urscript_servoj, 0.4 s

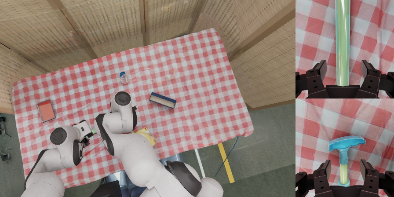R joints 44 24 -18 -125 39 144 22, 489 20 69, -8 24 -97, -95 -30 1, 48. L joints -2 7 -1 -150 0 157 25, 428 226 70, -1 -1 -100, -95 -30 2, 56. Camera 353 -126 1210, 16 -4 -99, -26 -96 0
servoj([0.7610, 0.4226, -0.3151, -2.1767, 0.6817, 2.5048, 0.3922]) # right
rq_move(111) # right
servoj([-0.0403, 0.1261, -0.0188, -2.6261, -0.0047, 2.7386, 0.4321]) # left
rq_move(87) # left

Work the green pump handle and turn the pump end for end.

servoj([0.7307, 0.5224, -0.2528, -2.1406, 0.7591, 2.5709, 0.3397]) # right
rq_move(122) # right
servoj([-0.0517, 0.2600, -0.0081, -2.6129, 0.0196, 2.8735, 0.4072]) # left
rq_move(99) # left
